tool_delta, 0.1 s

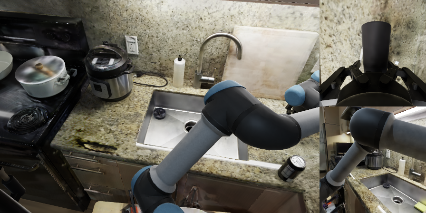R 639 817 664, -1 100 0, 5 0 -100, 85. Camera 849, 0 72 69, 100 1 0

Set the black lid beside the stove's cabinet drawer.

R501501499500500501501
